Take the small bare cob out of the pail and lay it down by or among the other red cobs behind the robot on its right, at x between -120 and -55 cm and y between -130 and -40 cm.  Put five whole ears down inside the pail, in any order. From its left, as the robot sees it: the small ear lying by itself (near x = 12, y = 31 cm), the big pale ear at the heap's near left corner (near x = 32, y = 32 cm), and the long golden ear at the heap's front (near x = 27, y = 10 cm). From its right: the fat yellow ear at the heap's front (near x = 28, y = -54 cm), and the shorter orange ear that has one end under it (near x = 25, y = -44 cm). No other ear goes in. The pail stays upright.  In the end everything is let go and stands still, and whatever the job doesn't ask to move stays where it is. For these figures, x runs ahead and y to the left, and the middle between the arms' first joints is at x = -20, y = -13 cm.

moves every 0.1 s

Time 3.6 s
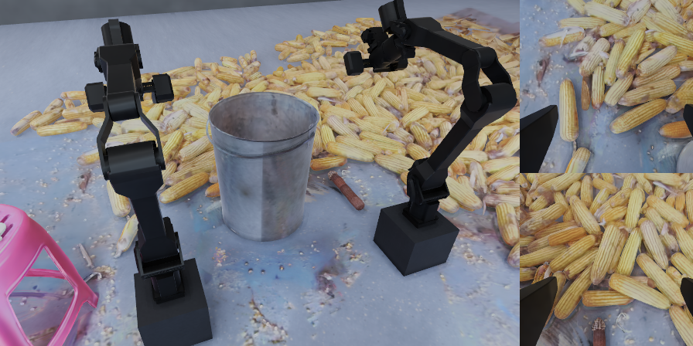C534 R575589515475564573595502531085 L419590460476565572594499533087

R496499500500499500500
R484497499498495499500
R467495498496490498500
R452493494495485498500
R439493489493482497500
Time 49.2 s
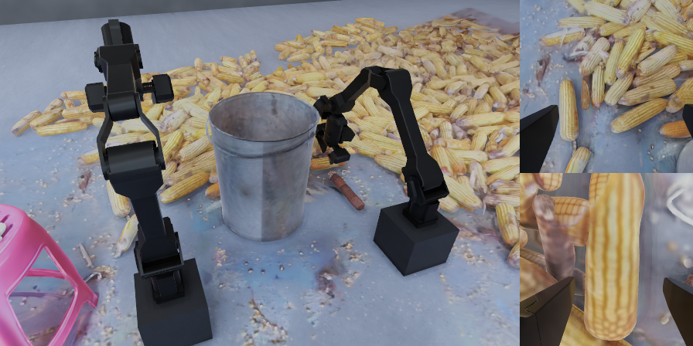C534 R562679535500597525533524409061 L419590460476565572594499533086

R499511504
R499512504
R499512504
R500511503
R500509503
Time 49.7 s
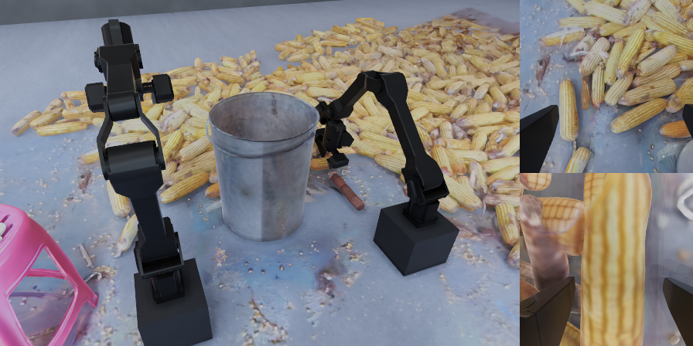C534 R562685537500597525532524408061 L419590460476565572594499533086

R499506502
R499503502
R499501501501500501460
R500500502501500500460
R500500501500500500460
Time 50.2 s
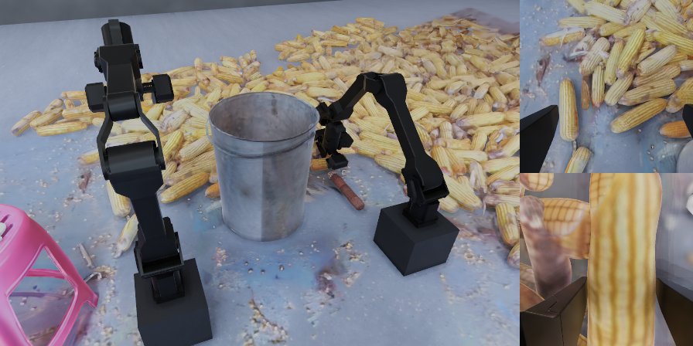C534 R561686538500596526532525409043 L419590460476565572594499533086

R500501499499500500460
R500500500500500500460
R500501499500499500460
R501496497
R502491496
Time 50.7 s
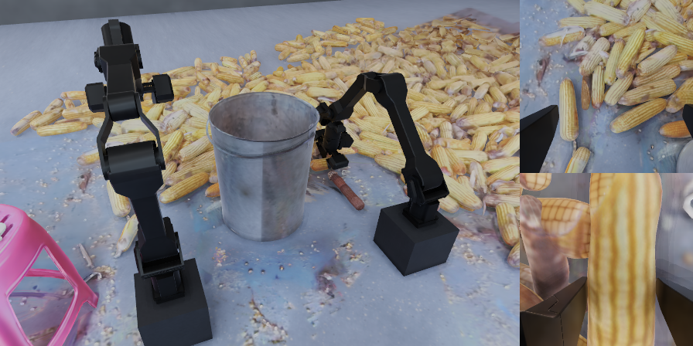C534 R562686537500597525533524409042 L419590460476565572594499533086

R501487496
R500485498
R499485497
R500485497
R500485498
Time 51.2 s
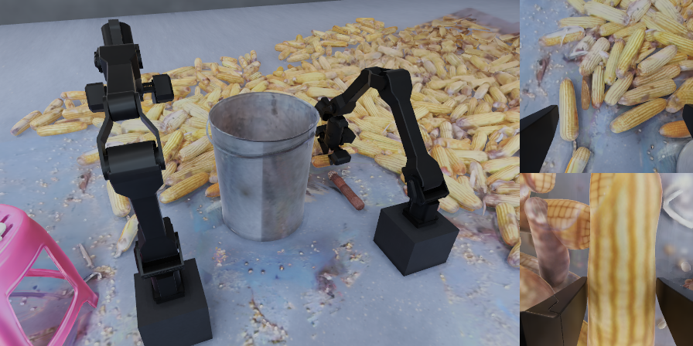C534 R562680535500597525533524409042 L419590460476565572594499533086

R500485497
R500490499
R499495500
R499498501
R499498501
R499498502
R499498502
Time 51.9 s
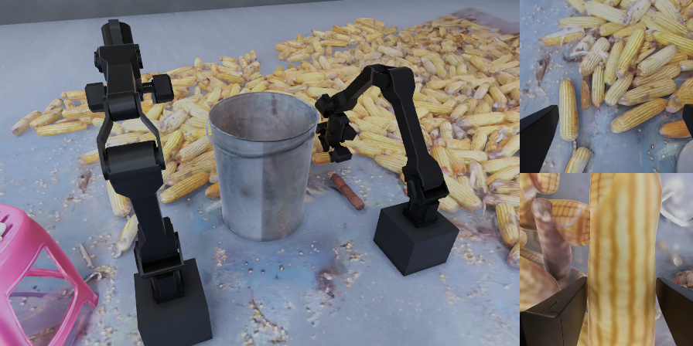C534 R563677534500597525533524409042 L419590460476565572594499533086

R499498502
hold
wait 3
R496493503501498500490
R485474506503492500490
R471448509506483500490
